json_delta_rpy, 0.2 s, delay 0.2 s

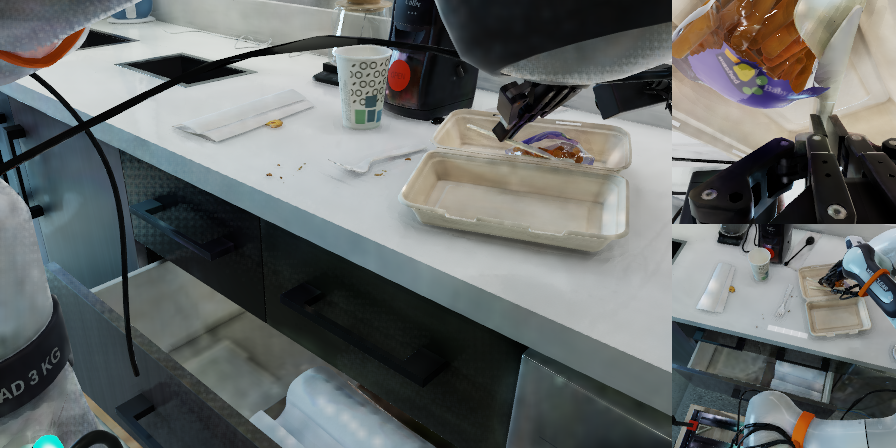R 639 -36 53, 10 57 -81, -98 22 3, 9. Camera -73 -385 309, 66 60 -46, 67 -74 0

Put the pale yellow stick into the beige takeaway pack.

{"arm": {"position": {"x": 0.0, "y": 0.7, "z": -0.1}, "rotation": {"roll": 0.2, "pitch": -0.1, "yaw": 0.1}, "grip": 0.00}}
